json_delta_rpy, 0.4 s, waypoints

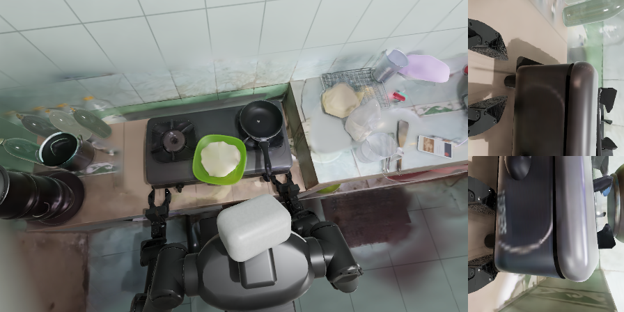R 379 -245 27, 94 10 -32, 10 -99 -3, 57. L 343 414 34, 93 6 -35, 6 -100 -1, 57. Camera 119 37 1236, 29 -4 -96, -13 -99 0

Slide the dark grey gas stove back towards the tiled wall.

{"right": {"position": {"x": -49.8, "y": -3.7, "z": 38.9}, "rotation": {"roll": -0.2, "pitch": 0.2, "yaw": 0.1}, "grip": 0.63}, "left": {"position": {"x": -59.4, "y": -2.0, "z": 40.1}, "rotation": {"roll": 0.0, "pitch": 0.3, "yaw": 0.2}, "grip": 0.63}}
